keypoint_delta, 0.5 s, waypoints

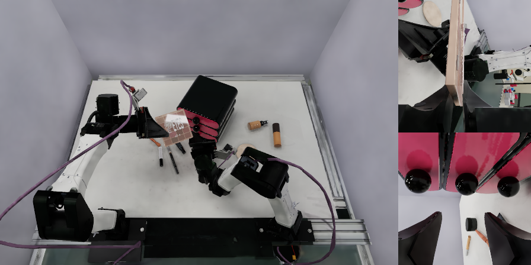R -21 864 492, -5 9 99, 16 98 -8, 52. L -118 701 420, 93 28 24, 36 -83 -43, 12. Camera 965, 0 86 51, 100 0 0

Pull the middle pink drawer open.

R509506533499494499500503499 L500500500496510505504491495
